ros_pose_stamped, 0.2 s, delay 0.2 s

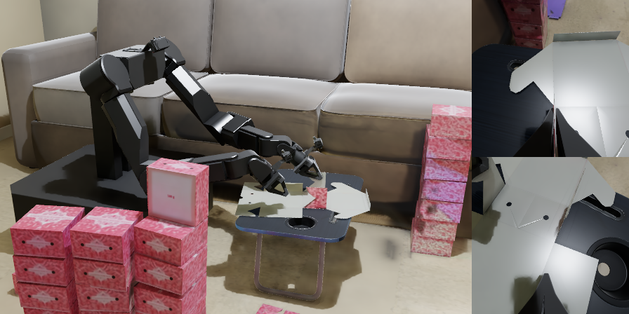R 583 -79 307, 58 37 -72, 57 -82 3, 0. L 661 91 311, 74 18 -65, 22 -98 -1, 2. Camera 992 -1665 1029, -32 88 -34, 94 34 0
right_pose: {position: {x: 0.5826, y: -0.0787, z: 0.3067}, orientation: {x: -0.884, y: -0.286, z: -0.358, w: 0.096}}
right_gripper: {position: 0.0000}
left_pose: {position: {x: 0.6607, y: 0.0914, z: 0.3112}, orientation: {x: -0.903, y: -0.097, z: -0.415, w: 0.053}}
left_gripper: {position: 0.0021}

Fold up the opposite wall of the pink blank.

right_pose: {position: {x: 0.5404, y: -0.0564, z: 0.2864}, orientation: {x: -0.896, y: -0.295, z: -0.319, w: 0.090}}
left_pose: {position: {x: 0.6607, y: 0.0946, z: 0.3102}, orientation: {x: -0.903, y: -0.101, z: -0.413, w: 0.054}}
left_gripper: {position: 0.0000}
